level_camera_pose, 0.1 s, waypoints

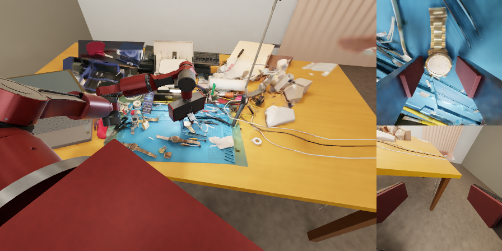R 576 567 2, 57 33 75, 82 -29 -50, 92. L -3 640 575, 1 100 -1, -85 0 -53, 46. Base. Head 37 49. Camera 656, 0 75 66, 100 0 0
R644642251557533575582471450092 L499660394501600499415500447046 B500500500 E500500

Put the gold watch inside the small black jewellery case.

L499661394500600500416500446045 E498499
